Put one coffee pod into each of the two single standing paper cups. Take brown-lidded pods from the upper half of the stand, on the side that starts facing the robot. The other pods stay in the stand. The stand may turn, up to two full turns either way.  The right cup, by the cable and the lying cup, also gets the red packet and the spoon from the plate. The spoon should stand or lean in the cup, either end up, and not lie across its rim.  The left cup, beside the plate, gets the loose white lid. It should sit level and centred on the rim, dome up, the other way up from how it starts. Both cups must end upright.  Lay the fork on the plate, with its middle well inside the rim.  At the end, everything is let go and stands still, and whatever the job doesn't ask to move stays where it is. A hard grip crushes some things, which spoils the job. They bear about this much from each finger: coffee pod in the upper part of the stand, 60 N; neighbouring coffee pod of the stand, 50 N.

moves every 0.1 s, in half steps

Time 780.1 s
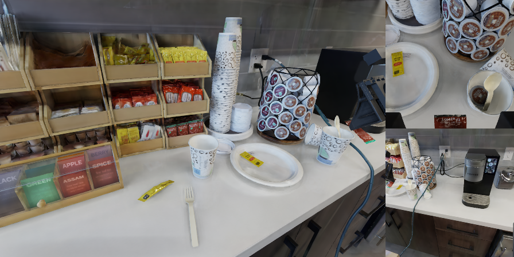C526 R608557360468569565590499545031

R507478529540502518500
R505468541547502522500
R502462544552502523500
R499458544552500523500
R502460538547500522500
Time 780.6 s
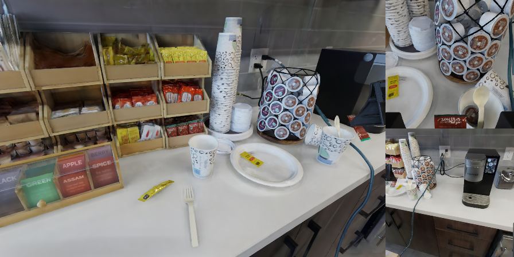C526 R610555365463547580590497543031

R504462535544502522500
R506466534543502521500
R505470531540502521500
R507472529539502519500
R507470529537502518500
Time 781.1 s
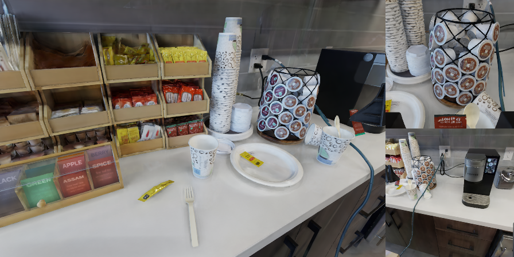C526 R612553371461524589591496541031

R505472531535502517500
R507476532534502516500
R508488533531500516500
R510496532528500516500
R510496532527500515500
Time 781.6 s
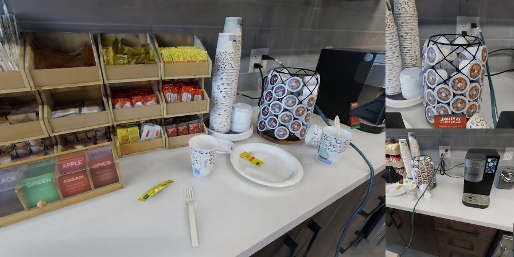C526 R614551377461503592592495539031

R508492531527500515500
R508488531528502516500
R511490530528502516500
R512500526525502513500
R512506523524502512500
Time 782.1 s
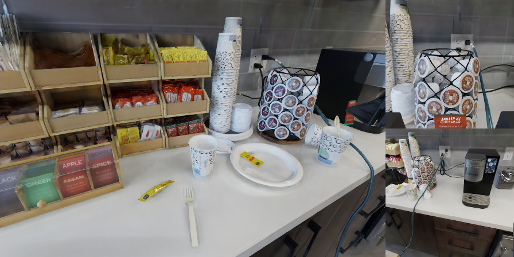C526 R617552384463487592593495536031

R510528513515500510500
R505544507508500506500
R503552500
R501550498499500504500
R500542500496500505500
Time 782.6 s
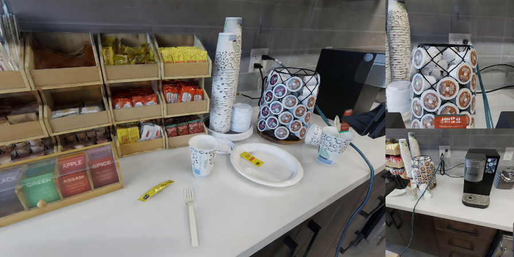C526 R617560385464483592593495536031

R500536500496500505500
R500534500495500503500
R501532498495500503500
R501534498492500504500
R501534498492500504500
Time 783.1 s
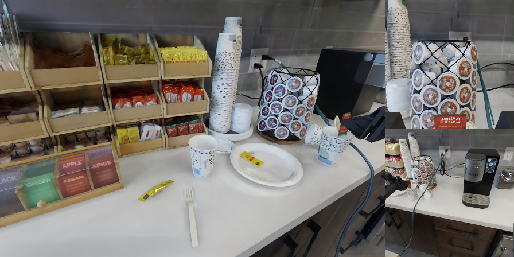C526 R617562385464483592593495536031

R500538500492500504500
R500542500492500504500
R501542498492500504500
R501532498492500504500
R501524498495500503500
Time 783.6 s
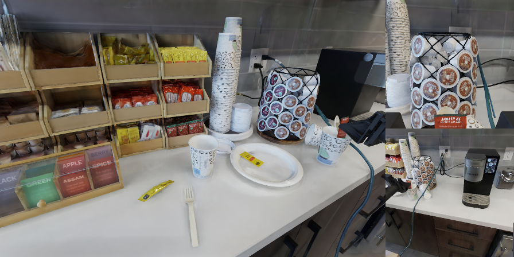C526 R617566385464484592593495536031

R501520498495500503516
R501520498495500503516
R501522498492500504510
R501524498492500504500
R501524498492500504500
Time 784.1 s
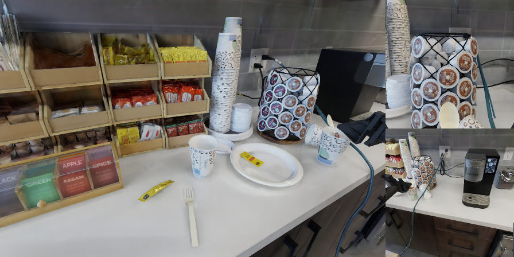C526 R618566385464484592593496536048

R500520500493500502500
R500510500
hold
hold
hold
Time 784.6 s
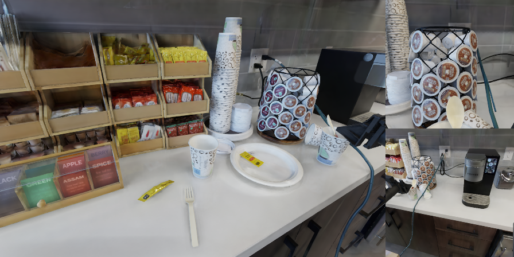C526 R618568385464486592593498536048

hold
R504502483491498498500
R510506464483498496500
R511498449478498495500
R510484448480496493500
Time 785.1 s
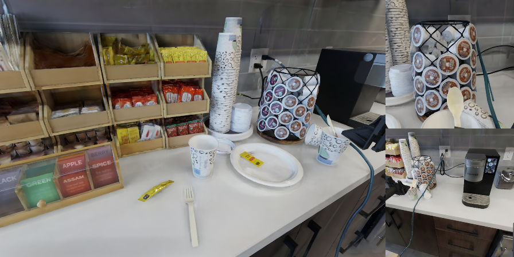C526 R619568379464493593593500537048

R503486456479494490500
R500500460475494489500
R493516462472492487500
R488524464468492486500
R487522466468492486500
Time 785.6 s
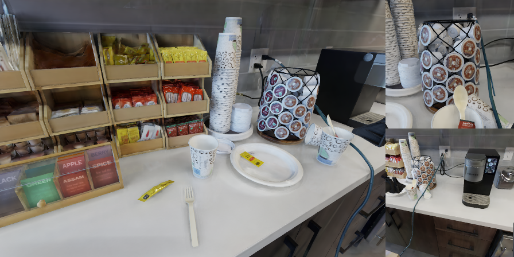C526 R619564372461503592592500539048

R485514469470492485500
R485500471473490485500
R480496470476490485500
R482494469475492484500
R480496468475492484500
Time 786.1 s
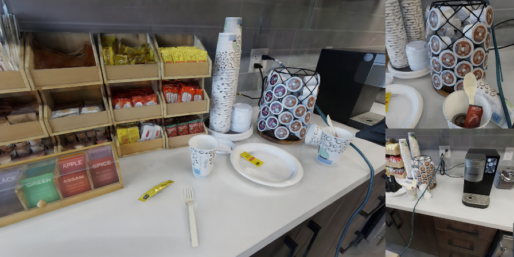C526 R617564366457521588590501544048

R477496465473498482500
R477494465476502482500
R457496461480506483500
R444496463484512484500
R455498473489514488500
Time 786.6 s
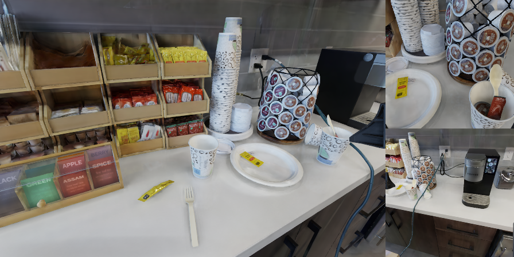C526 R606564358456536582588500547048

R457496477495516493500
R456492481500520497500
R443490481503520500500
R431494476500514500500
R437500478500516500500
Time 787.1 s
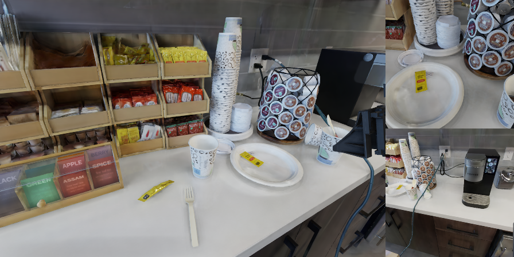C526 R592566350459540582589499545048

R439502482500516500500
R458494491502516501500
R454492490502514501495
R448490487502514501495
R435496481500512500500
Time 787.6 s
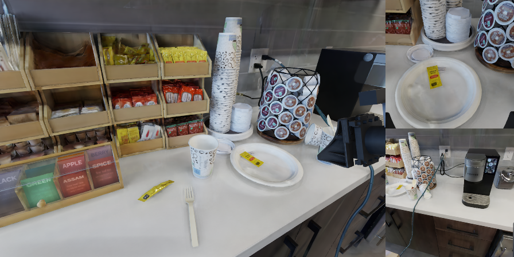C526 R580570345462543582590499543041

R446496483500508500500
R450500484500510500500
R447500482498512499500
R434504476498510499500
R444500479498508499500
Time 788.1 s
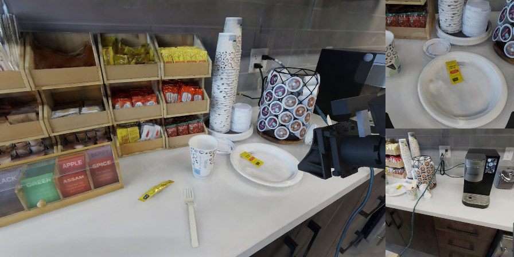C526 R568573340463546581591499542042

R449500480498510499500
R447504479498510499500
R433506474497510497500
R447504476498506499500
R448504477497508497496
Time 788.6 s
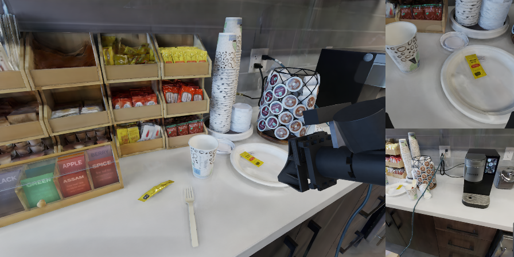C526 R554576333464550579591499542042

R448506477497510497500
R432510472498508496500
R448506475500506497500
R451508471498506496500
R450508476498508496500
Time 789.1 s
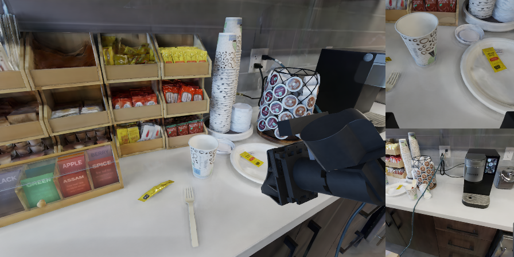C526 R542579327466553578591499541037

R431510473497508495500
R425510465498506496500
R424512460497504495500
R427510462498504496500
R451506477498506496500
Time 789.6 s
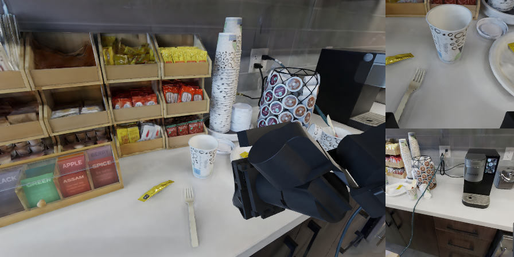C526 R527582321467556576592499540037

R457506479500506497500
R460504482501506496500
R455504483
R457504479
R467502480501502496500
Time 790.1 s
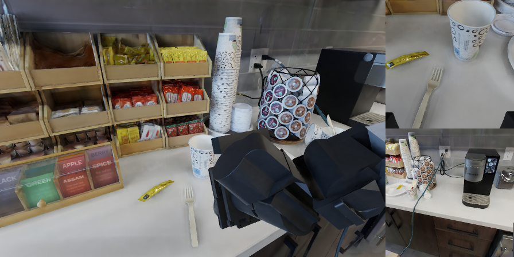C526 R516584317468557576592500539037

R482500487
R485498493503502497496
R487498494
R482500493
R479500490
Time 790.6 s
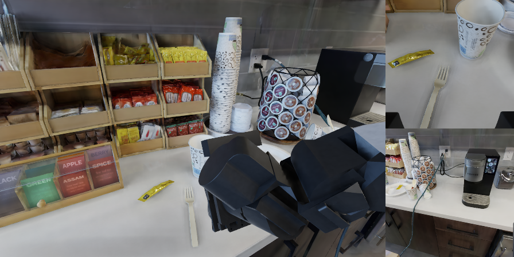C526 R513585316469558575592499539033

R481498489503502500500
R481498489
R485496493
R491496495
R495498496
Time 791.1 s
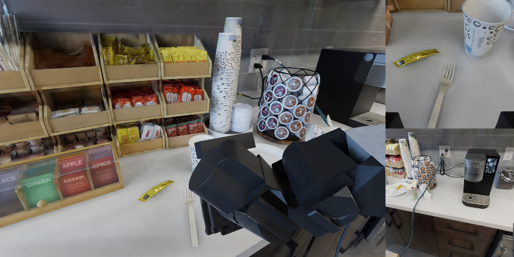C526 R510585315469558575592500538033

R497496497
R495496496
R494496498
R495496496
hold
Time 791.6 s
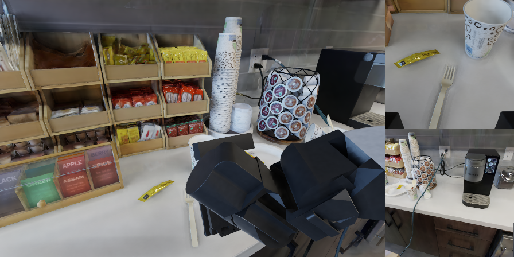C526 R510585314469557576592499538033

hold
hold
hold
hold
R496508520506512502500
R493516536513524503500
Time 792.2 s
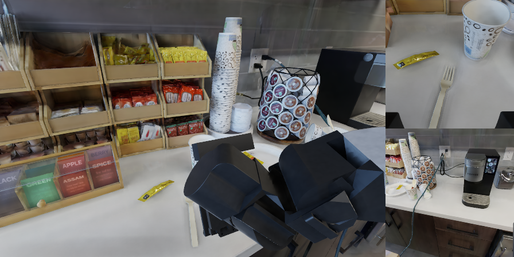C526 R509585315471556578593499536033

R483532554519534503500
R484542562521538500500
R494532547517530499500
R495526543514524499500
R493516539512520502500
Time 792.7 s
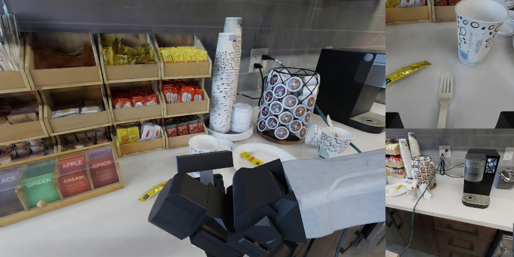C526 R503593323484547587598497520033

R481510539512518505500
R487518531507514504500
R498526521503508500500
R506528515501506498500
R504524514
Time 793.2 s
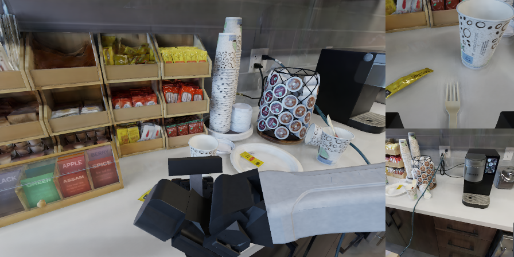C526 R499596326488543589599499514033

R502520513
R502518513
R502518513
R502518513500502500500
R502518513
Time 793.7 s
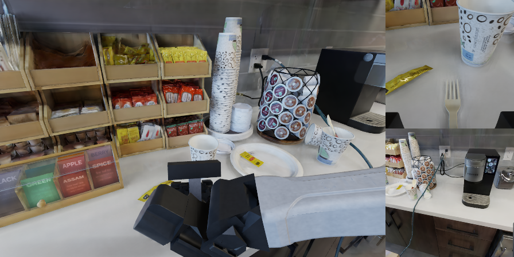C526 R499599327489543589599499513033

R504518511
R504510511
R501504511
R501502511
R501504511
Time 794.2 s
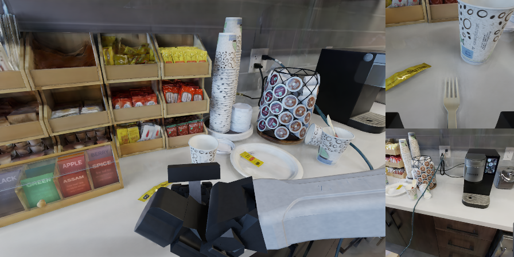C526 R499600327489543589599498513033

R501504508
R502504504
R503506500
R503504497
hold
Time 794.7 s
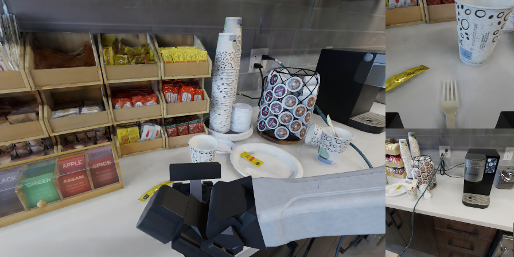C526 R500601328490543590599499512033

hold
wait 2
R500500497500498500495
R500498497500498500495
R500498497498498499495
R498498499496498499495
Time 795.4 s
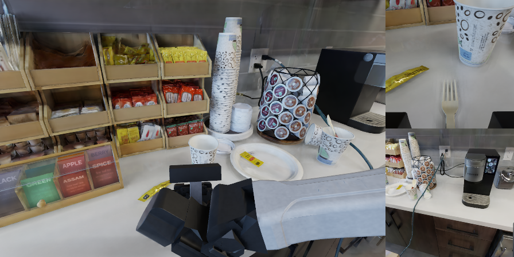C526 R500601328490541590599499512026

R498498499496498499495
R500498497496498499495
R498498499497498500495
R501498498497500500495
R501500498497500500495
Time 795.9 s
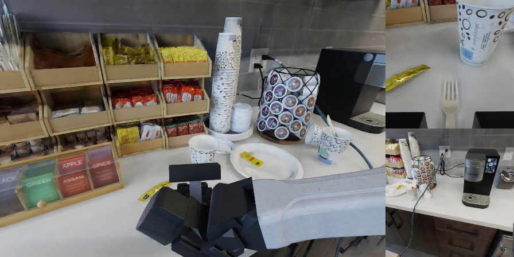C526 R499601328489543590599499513012

R500500500498500499495
R503498500500500500495
R500498500500500500495
R500500500502500501495
R500500500502500501495
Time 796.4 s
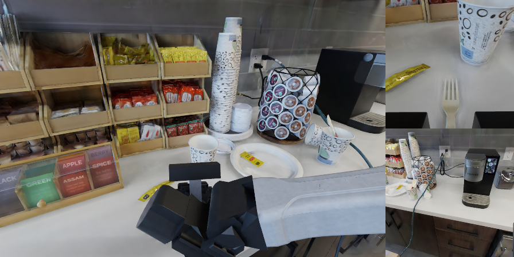C526 R499601328489544589599499513009

R500500500502502501507
hold
hold
hold
R506478500504500498500
R511458499507500495500
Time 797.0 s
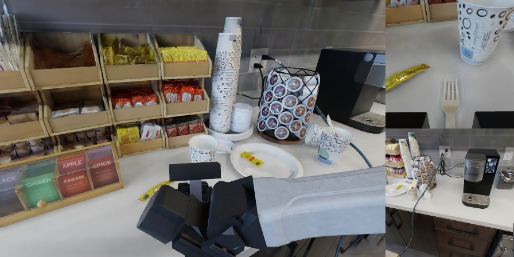C526 R500601328489544589599498513009

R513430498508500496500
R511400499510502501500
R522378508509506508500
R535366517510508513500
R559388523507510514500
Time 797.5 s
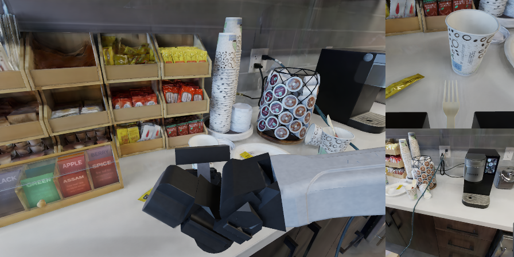C526 R505589327490544589599496513005

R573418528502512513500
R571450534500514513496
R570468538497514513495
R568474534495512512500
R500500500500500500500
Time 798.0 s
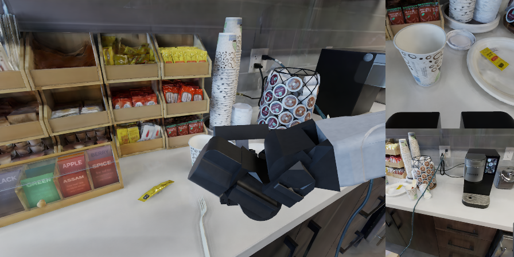C526 R523584333499547588600493505000

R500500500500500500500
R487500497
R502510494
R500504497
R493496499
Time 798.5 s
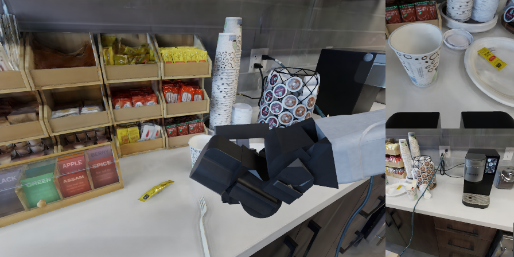C526 R523584333499547588600492505000

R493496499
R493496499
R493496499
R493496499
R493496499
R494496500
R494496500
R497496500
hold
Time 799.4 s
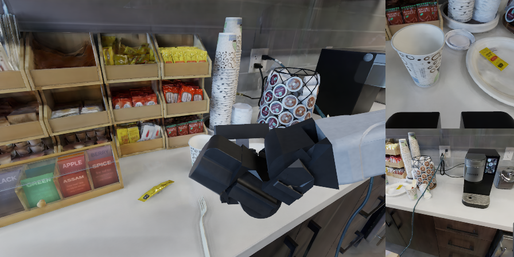C526 R522584333498547588600494505000

hold
hold
R494500479497494500507
R488502458495490503507
R484504432489482504512
R483502412486478504508
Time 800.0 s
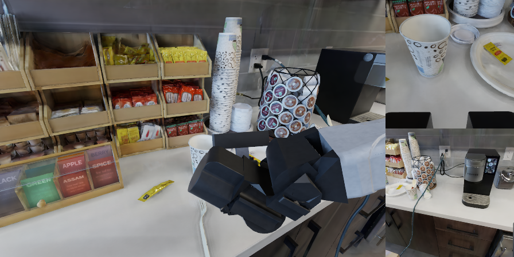C526 R521586326494549587599493511009

R484492423486480507500
R484488423487480510507
R487488426488482508507
R490492428488482505505
R487494432488484505506
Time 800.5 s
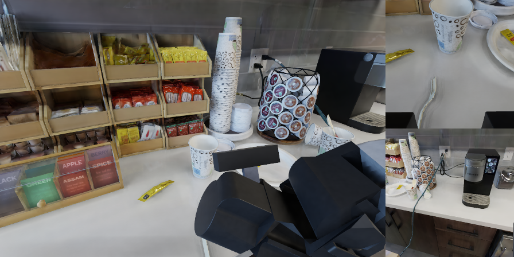C526 R519586311482554583597495524021

R489494441489486504506
R495494454489490504500
R498492465492492504500
R500492472492494504500
R502492479493496502500
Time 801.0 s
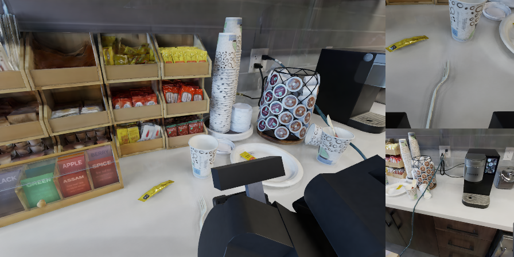C526 R517586303477556579595496531027

R498492480493496502500
R501492480493496502500
R500490479493496502500
R501490477493496502500
R501490480495496503500
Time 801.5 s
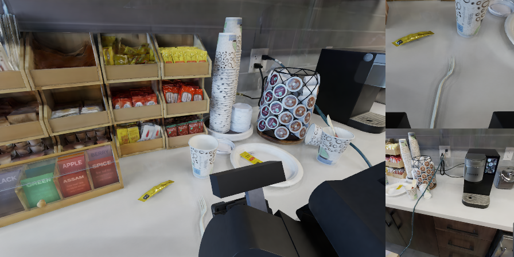C526 R516586299474558578594497533027

R504490485
R505490491
R504490495
R503490497
R503490497
R503490497
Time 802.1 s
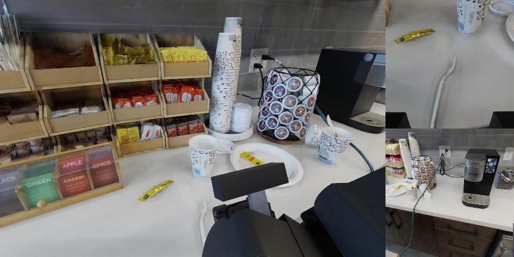C526 R517586298474558577594497534027

R501490498
R501494498
hold
hold
R502504501
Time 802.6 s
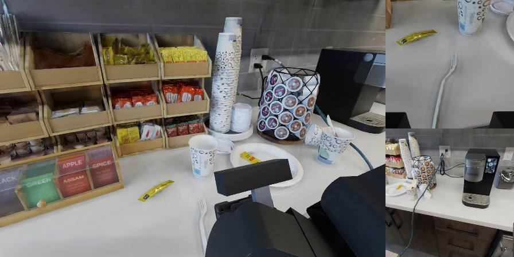C526 R517585298472559576594500534027

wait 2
R497514519497506495500
R493524536495512490500
R478536554491518489500
R471554572489524488500
R481562563490520487500
